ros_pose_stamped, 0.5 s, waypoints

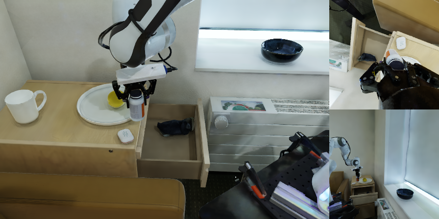R 551 289 301, -1 -1 -100, 30 96 -1, 51. Camera -71 564 829, 66 -41 -64, -53 -85 0
pose: {position: {x: 0.5509, y: 0.2888, z: 0.3011}, orientation: {x: -0.150, y: -0.989, z: 0.004, w: 0.002}}
gripper: {position: 0.0511}

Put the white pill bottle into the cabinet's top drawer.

pose: {position: {x: 0.5322, y: 0.1829, z: 0.2934}, orientation: {x: -0.272, y: -0.962, z: 0.001, w: -0.002}}
gripper: {position: 0.0108}
